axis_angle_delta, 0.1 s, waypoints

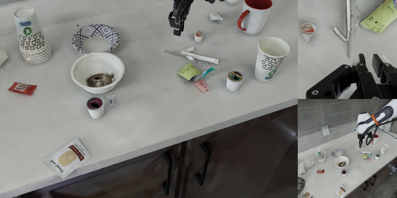R 631 97 124, -1 1 -100, -75 66 1, 19. Camera -111 439 752, 62 -21 -76, -31 -95 1

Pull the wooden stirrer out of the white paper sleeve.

position: 3.3 -0.4 -7.6; rotation: -0.26 -0.32 0.91 2.3; gripper: 2.0
